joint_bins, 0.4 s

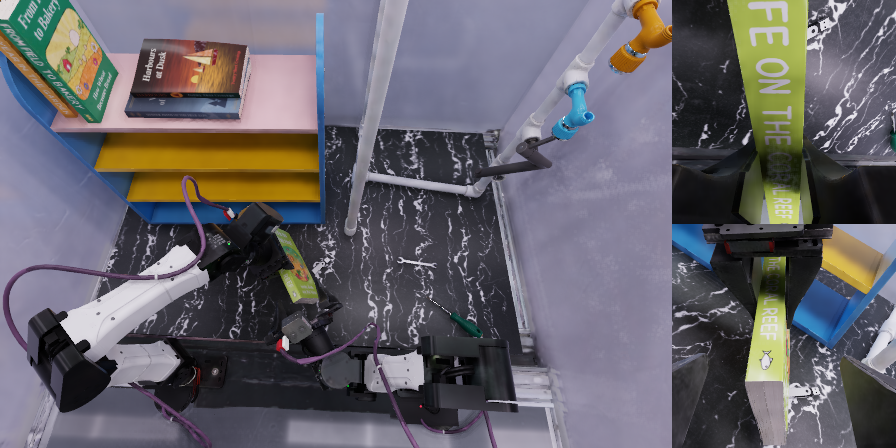R joints 90 93 26 74 58 -26, 156 34 163, 85 52 6, 47 -81 34, 96. L joints -41 81 67 -51 -1 -72, 224 70 147, 33 -27 -91, 45 -80 40, 22. Camera -28 -41 903, 44 0 -90, 4 -100 2

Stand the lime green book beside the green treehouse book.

151 119 120 127 153 129 248 119 110 135 108 109 139 0
